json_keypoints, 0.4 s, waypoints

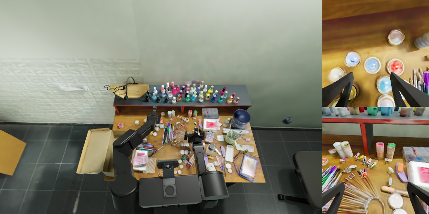R 447 -225 124, 93 1 -37, 1 -100 -1, 99. L 605 60 67, 51 -9 -85, -22 -98 -2, 59. Camera -109 28 1403, 52 -2 -85, -6 -100 -2
{"right": {"points": [335.2, -226.3, 167.9, 446.3, -165.5, 124.4, 447.3, -284.7, 123.7]}, "left": {"points": [542.8, 71.6, 169.4, 596.1, 21.7, 66.3, 613.1, 98.9, 68.0]}}

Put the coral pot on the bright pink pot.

{"left": {"points": [542.4, 17.1, 151.5, 601.2, -32.5, 51.1, 614.8, 46.0, 51.9]}}
